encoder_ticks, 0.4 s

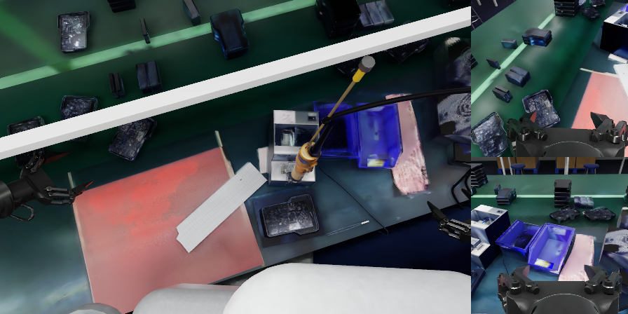R joints 83 -74 -86 117 5 -30 -78, 300 -452 216, 76 30 -57, 37 -93 0, 89. L joints 125 -36 -89 -116 -31 18 54, 323 402 243, 57 -46 -68, -70 -70 -11, 89. Camera 112 30 1073, 29 1 -96, 5 -100 0
2995,1207,1074,3375,2106,1711,1163,89,3470,1634,1040,733,1701,2258,2664,89

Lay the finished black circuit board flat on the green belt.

2995,1207,1074,3375,2106,1711,1163,89,3712,1889,1064,711,1497,2186,2527,89
